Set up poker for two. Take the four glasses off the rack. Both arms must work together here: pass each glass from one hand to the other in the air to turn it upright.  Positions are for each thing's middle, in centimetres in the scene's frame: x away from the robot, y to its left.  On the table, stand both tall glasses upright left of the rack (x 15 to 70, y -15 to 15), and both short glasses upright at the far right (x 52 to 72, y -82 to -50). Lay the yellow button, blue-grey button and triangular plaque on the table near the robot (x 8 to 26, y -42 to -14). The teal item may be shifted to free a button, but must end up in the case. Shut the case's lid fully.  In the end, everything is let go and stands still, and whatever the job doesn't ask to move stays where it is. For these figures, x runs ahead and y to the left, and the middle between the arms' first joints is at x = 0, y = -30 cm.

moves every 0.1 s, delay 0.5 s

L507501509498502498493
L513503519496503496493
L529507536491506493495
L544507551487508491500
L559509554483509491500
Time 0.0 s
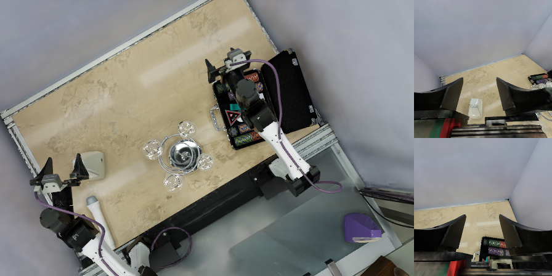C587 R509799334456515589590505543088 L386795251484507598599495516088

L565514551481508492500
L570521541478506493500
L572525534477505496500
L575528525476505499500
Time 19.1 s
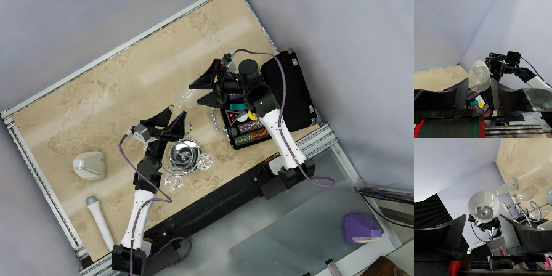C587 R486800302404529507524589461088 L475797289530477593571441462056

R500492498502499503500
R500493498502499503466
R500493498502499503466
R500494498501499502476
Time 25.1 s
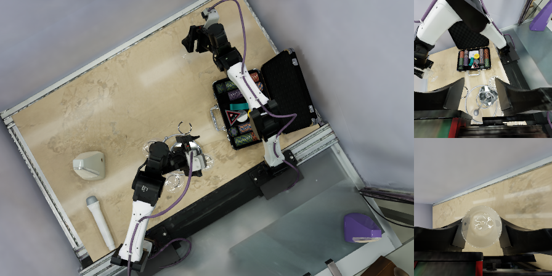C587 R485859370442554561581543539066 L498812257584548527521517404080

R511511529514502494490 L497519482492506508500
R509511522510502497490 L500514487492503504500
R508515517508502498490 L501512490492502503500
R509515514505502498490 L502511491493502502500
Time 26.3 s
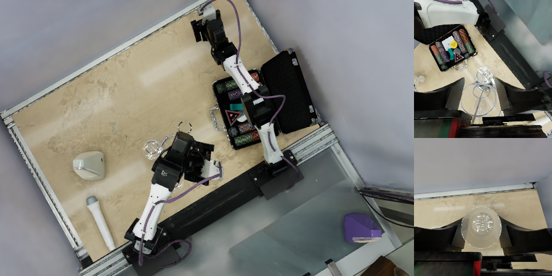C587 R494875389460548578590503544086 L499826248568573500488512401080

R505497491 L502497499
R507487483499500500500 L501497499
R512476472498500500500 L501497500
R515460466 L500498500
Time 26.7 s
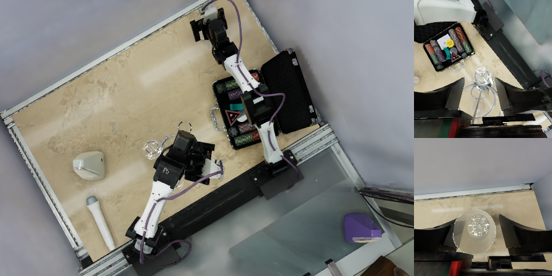C587 R497878391462548579590501543087 L499828247567574498487509401080

R514444468502500501500 L500498500
R511429475506500503500 L500498500
R506429485508500504500
R504438489508500504500
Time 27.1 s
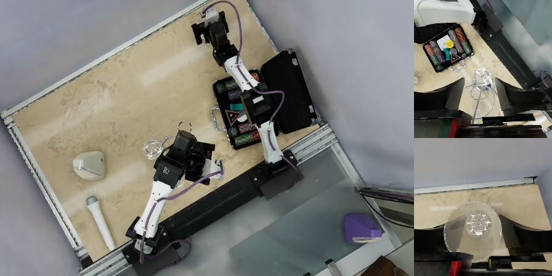C587 R499883387463551577590500543087 L500828247568573497487508401080

R503460492505500503500
R502478493
R501485495 L500498500
R500483496
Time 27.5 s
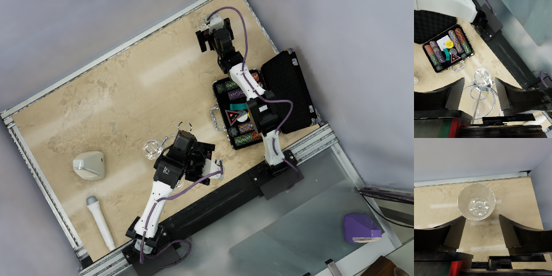C587 R503871378463550578590500543087 L500828247568573497487508401080

R500482497
R500482497
R500484497
R500490498
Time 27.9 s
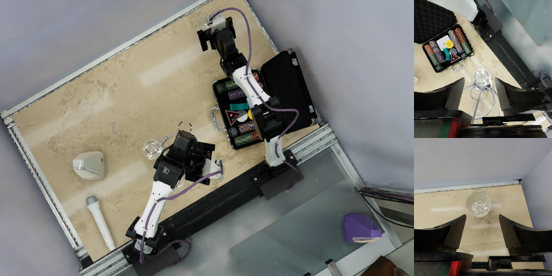C587 R504865377462547580590499543087 L500828247568573497487508401080

R499499498
R499506499
R499508499
R499506499
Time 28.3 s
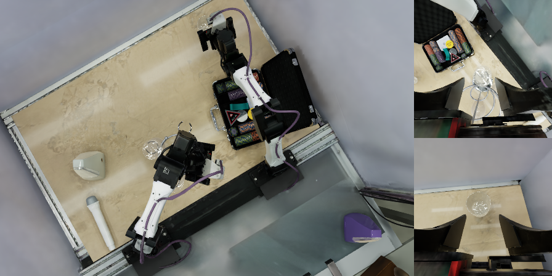C587 R504861377462545581590499543087 L500828247568573497487508401080

R499505500
R499505500
R499504500
R499505500
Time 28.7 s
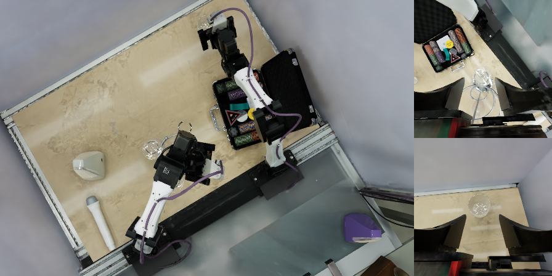C587 R504859376462545581590499543087 L500828247568573497487508401080

R499504500
R499504500
R499504500
R499504500
R499504500
R499504500
R499504500
R499503500
R499502500
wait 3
L501507500499500501500
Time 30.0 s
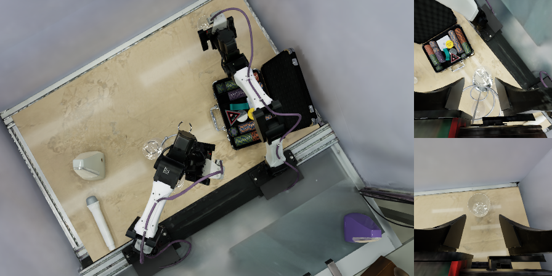C587 R504860376462545581590500543087 L500828247568573497487508401080

L502515500498500502500
L501522500495500503500
L500528499493500504500
L499523501494499503500
L499519502495499503500
L499515502496499502500
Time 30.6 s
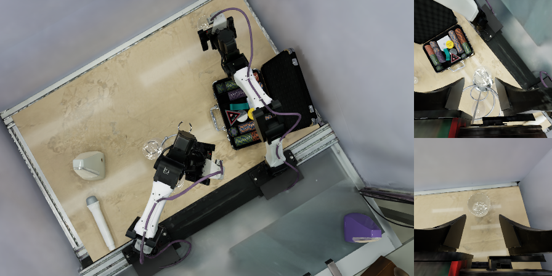C587 R504860376462546581590500543087 L500828247568573497487508401080

L499513502497499502500
L499513502497499502500
L499513501497500502500
L499511501497500502500
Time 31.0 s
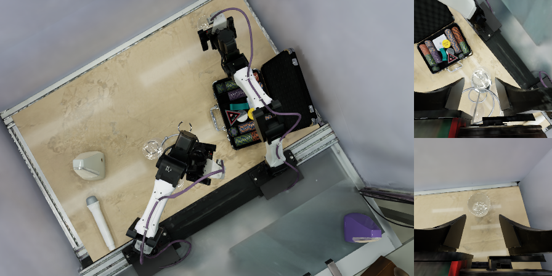C587 R504860376462546581590500543087 L500831246567574495487505401080

L499508501
L499507501
L499507501
L499507501
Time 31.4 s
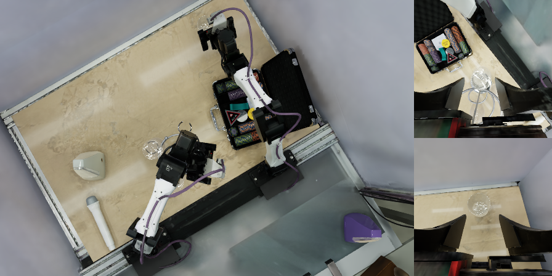C587 R504860376462546581590500543087 L501832246567574494487504401080

L499507501
L499505501
L499503500
hold
L498499499
L499499499
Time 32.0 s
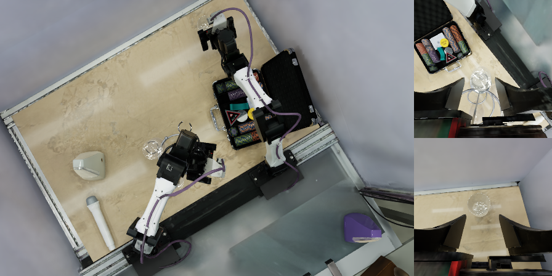C587 R504860376462546581590500543087 L501834246567574494487503401080

L499499499
L499499499
hold
hold
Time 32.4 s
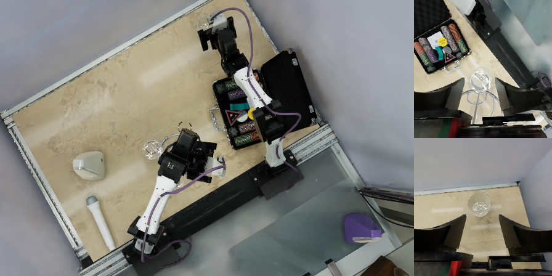C587 R504860376462545581590500543087 L500835247566575493487502401080

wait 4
L499498500500500500462
L499498500500500500462
L499498500501500500473
L500498501501500500488
L500498501501500500488
L500498501501500500488
L500498501
L500498501
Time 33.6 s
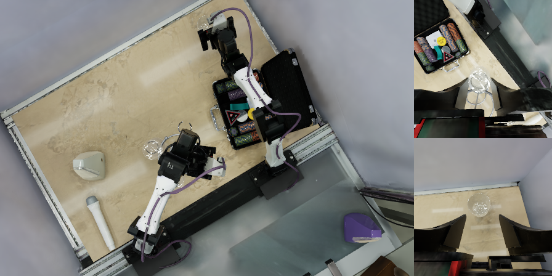C587 R504860376462545581590500543087 L500835246566575492487501401056

L500498501
L500498501
L500498501
L501498501
L501498501
L502498501
L502498501
L502498500
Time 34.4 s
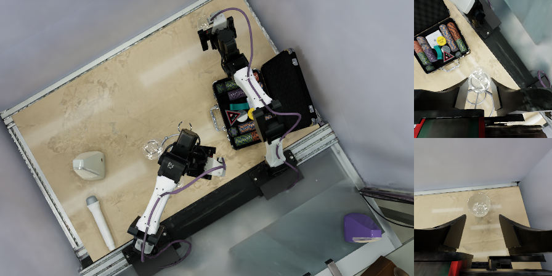C587 R504860376462545581590500543087 L500835246565575493487501401056

L502499500
hold
hold
hold
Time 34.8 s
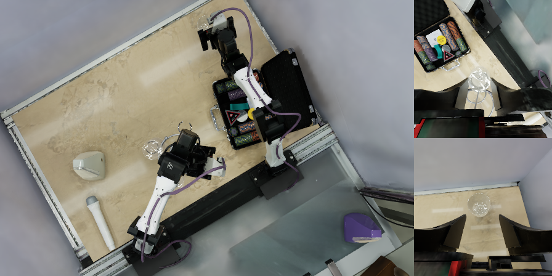C587 R504860376462545581590500543087 L500835246565576493487502401056

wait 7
L501495500501500498490
L501491500503500498490
L505490500503501498490
L508489499504502498490
L513489497504503498490
L516495494503504498490
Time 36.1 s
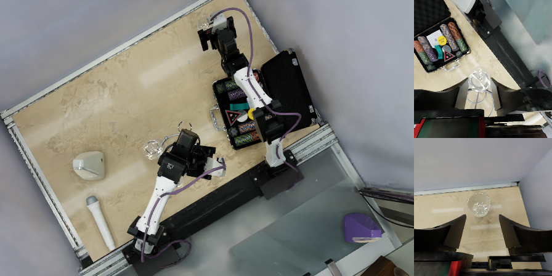C587 R504860376462545581590500543087 L500834246565575493487502401056

L518498493502505499490
L518499495501505499490
L522499495502505499490
L525500494502506499490
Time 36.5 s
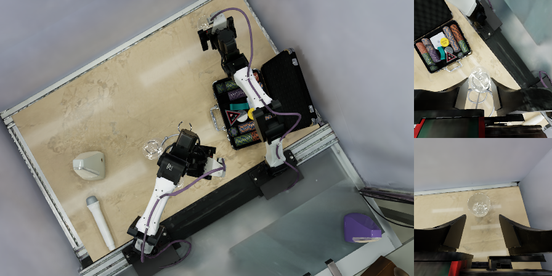C587 R504860376462545581590500543087 L501832247567574495487505401056

L527501491501507499490
L527500493502507499490
L519500496502504499490
L510501497
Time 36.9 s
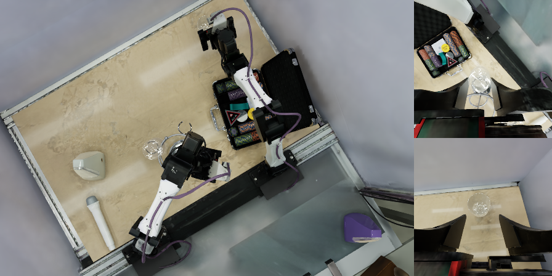C587 R504860376462545581590500543087 L506831245567574493482507402056

L503500499
hold
hold
hold
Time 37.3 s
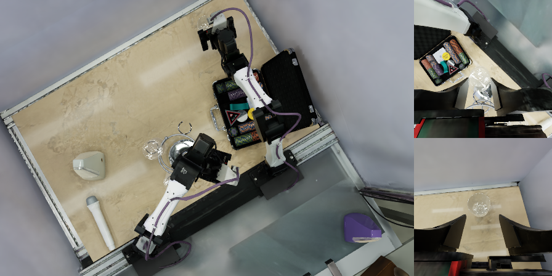C587 R504860376462545581590500543087 L514831243567573489475509404056

hold
hold
hold
hold
hold
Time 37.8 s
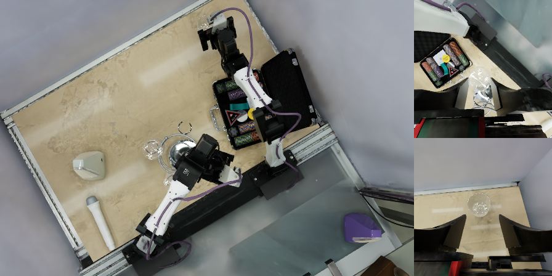C587 R504860376462545581590500543087 L515831243567573489474509404056

hold
hold
hold
hold
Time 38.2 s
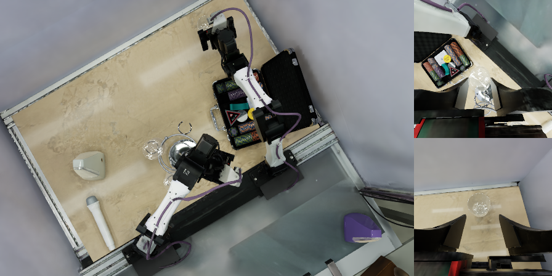C587 R504860376462545581590500543087 L515832243567573489474510404056

R503493495496500504500 L506496509501497497490
R506487490493499508500 L512492519503495494490
R513472475486499517500 L518484543507492486490
R520454463480499525500 L523477565511490479490
R525435447475500532500 L506475583516492475490
R523426436472499536500 L486476593519495473490
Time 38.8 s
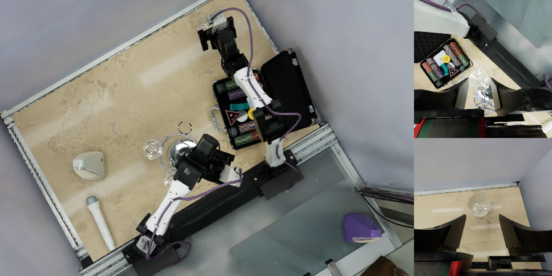C587 R504860376462545581590500543087 L515832243567573489474509404056

R519432423468498536500 L458478590522499476490
R515445414463497536500 L444477583527503478490
R510454408459496535500 L439472570533506480490
R506455405457496535500 L439468560538508482490
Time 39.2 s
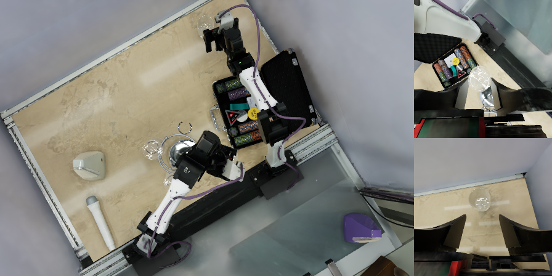C587 R509853371454549574589522541087 L521827254577564499483519403056

R497452405457495536500 L449463546543508485490
R488449405457495536500 L457459536545507489490
R478449407457494535500 L472451518548505493490
R471450411456493533500 L482430505553503494490
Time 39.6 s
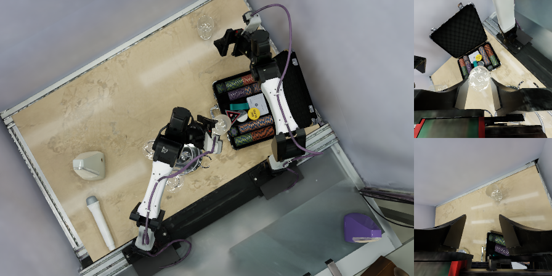C587 R517829352438546563575559530087 L502824280587547515496538407056

R468456421458492529500 L493418488555502495490
R466462430460491525500 L499412480555500495490
R472473445466492519500 L501423480547499495490
R479481459472493514500 L502439484539498496490
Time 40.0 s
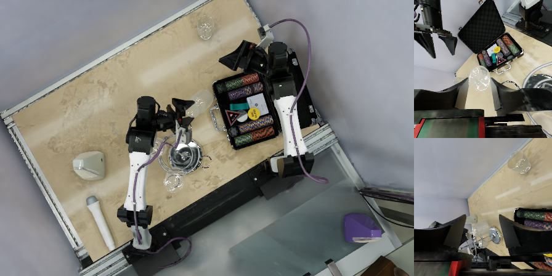C587 R516813328422540547549587507087 L486824293591532525500561421056

R489489475481496509500 L502457494527498497490
R494493485489497505500 L501471500518498498490
R498496490494498503500 L498478504512497499490
R499498491496498502500 L496482504509497499490
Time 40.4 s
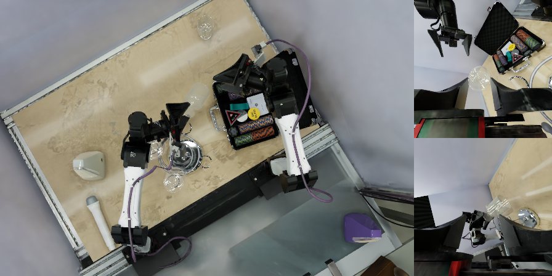C587 R507800309410531530526595480087 L485809287592517535502587451056

R499498491497498501500 L496485504508497500490
R499499491498498501500 L496486503507497500490
R499499492 L496488503506497500490
R499500493 L496490502505497500490
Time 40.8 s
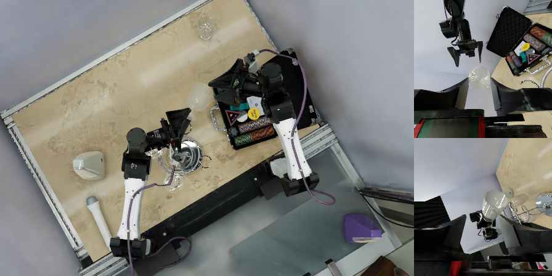C587 R504797305407529524520592468087 L486802284593509536504594466056

R500501497 L497492502504498500490
R500502499 L497494501
R500502500 L498497500
R500502501
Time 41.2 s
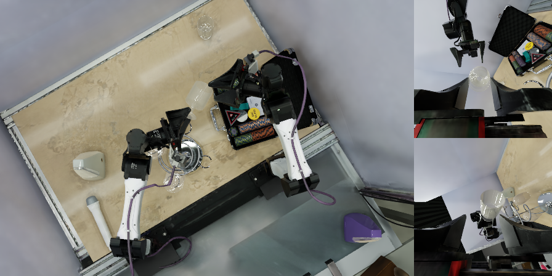C587 R504797303407528523520592467087 L486800285593507536505595469056

R500502501
hold
hold
hold
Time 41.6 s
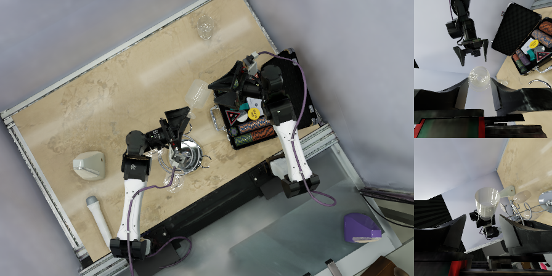C587 R504796302406528522519592467087 L486798285592506538505596473056

R493504501500497502500
R486508501501495504500
R477511500502492505500
R471511501503490507500
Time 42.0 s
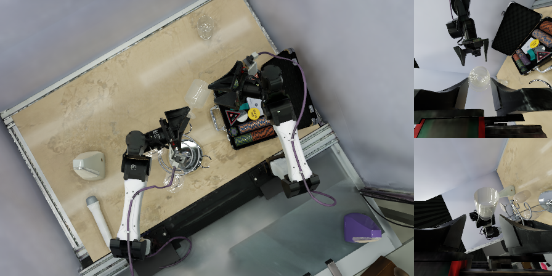C587 R504796302406528522520592466087 L486798285592506538505596473056

R469507503503490506500
R469504505502490505500
R472501505501492503500
R475498505501493502500
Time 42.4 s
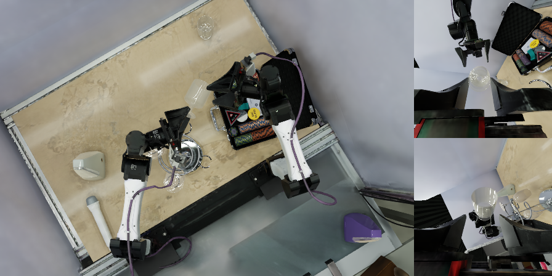C587 R501799301405527518520592465087 L486798285592506538505596473056

R484492504503496502500
R491488504505498503500
R496486504505499503500
R498486504505500503500
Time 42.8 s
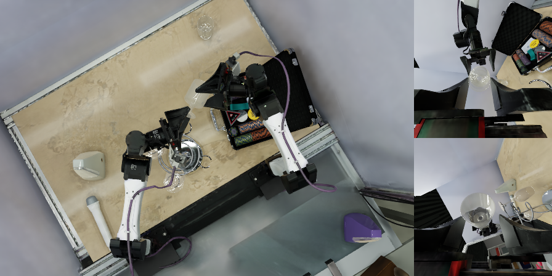C587 R492805300403525507521591465087 L486798285592506538505596472056

R498486504505500503466
R498487504505500503466
R498489503504500503476 L500498501
R499495502502500501488 L499498502
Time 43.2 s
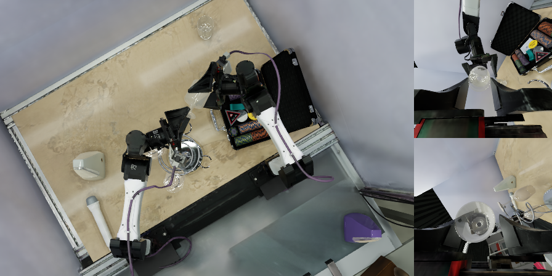C587 R488806300403525503523591464087 L486799285592507538505596471056

R499495502502500501488 L499498502
R499496502502500501488 L500498502
R500497501
hold
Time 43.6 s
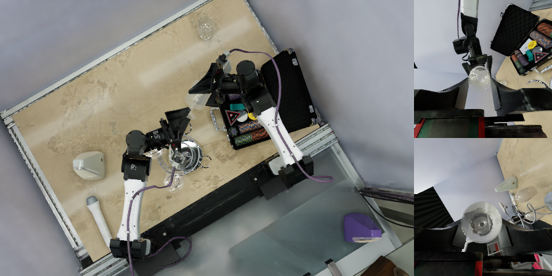C587 R488804301403524504521592467066 L486799284593507537504596471056

hold
hold
hold
L500500501499500500526
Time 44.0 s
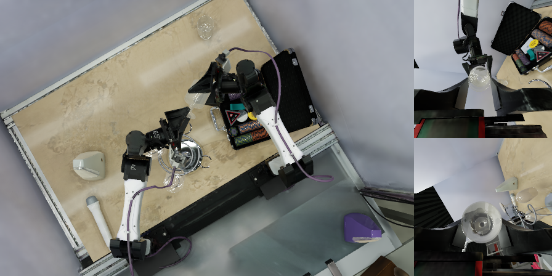C587 R487803301403523504521592468066 L486798285592506538505596473056

L500500501499500500526
L500501500498500500522
L500509500495500500500
L500513500494500500500
L500513500494500500500
L500513500494500500500
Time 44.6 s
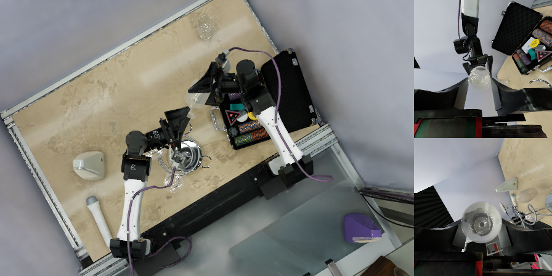C587 R487803301403523504520593469066 L486796285592505538505597476079

L500513500494500500500
L500512500495500500500
L491510497496498500500
L481507493497496501500
